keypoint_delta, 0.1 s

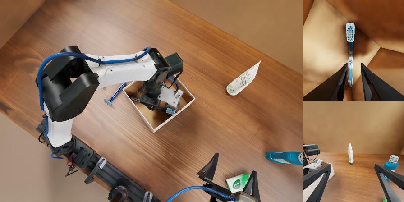R 217 537 -32, 44 -2 90, 90 4 -44, 100. L 4 722 182, 4 96 -29, -30 -27 -92, 32. Camera 758, 0 96 26, 100 0 0

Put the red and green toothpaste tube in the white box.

R500500500 L493420509544506517524498524
